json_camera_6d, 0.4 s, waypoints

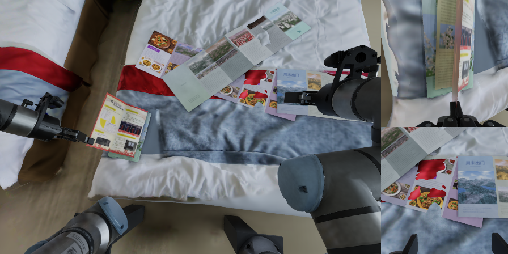R 328 -81 507, 7 -16 98, 99 8 -6, 87. L -357 50 619, 51 35 78, 84 -1 -54, 2. Camera 717, -3 -28 -96
{"right": {"position": [0.328, -0.081, 0.507], "rotation": [0.068, -0.984, -0.165, 0.995, 0.079, -0.061], "gripper": 0.087}, "left": {"position": [-0.357, 0.050, 0.619], "rotation": [0.180, -0.937, 0.298, 0.839, -0.012, -0.544], "gripper": 0.002}}

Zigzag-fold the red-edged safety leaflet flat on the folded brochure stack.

{"right": {"position": [0.328, -0.081, 0.506], "rotation": [0.069, -0.984, -0.164, 0.995, 0.080, -0.062], "gripper": 0.087}, "left": {"position": [-0.280, 0.066, 0.635], "rotation": [0.161, -0.941, 0.299, 0.924, 0.250, 0.289], "gripper": 0.000}}
